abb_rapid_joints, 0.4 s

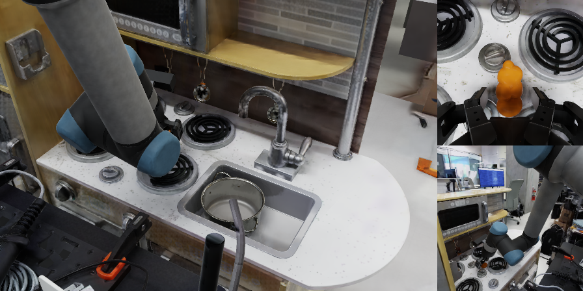R joints -186 -33 106 -188 -83 -16, 676 100 30, 42 9 -90, 20 -98 0, 60. Camera 21 -460 701, 66 40 -63, 52 -85 0
MoveAbsJ [-185.7,-33.0,105.9,-187.6,-82.5,-15.9], vmax, fine, tool0;
g_MoveTo 60.0;

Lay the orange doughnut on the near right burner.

MoveAbsJ [-185.6,-32.1,104.9,-187.8,-82.6,-15.7], vmax, fine, tool0;
